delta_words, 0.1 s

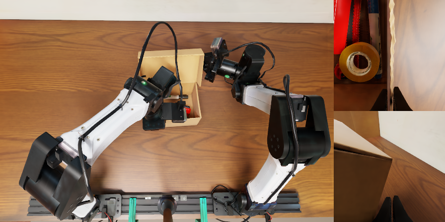R 112 618 406, -91 11 40, 41 3 91, 0. L -7 693 202, 16 99 -1, 4 -1 -100, 4. Camera 788, 3 94 33, 100 -3 0

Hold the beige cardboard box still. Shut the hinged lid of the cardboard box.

R left 2 up 32 near 33 ccw 1 tipright 2 L right 1 up 2 tipaway 1 open 30
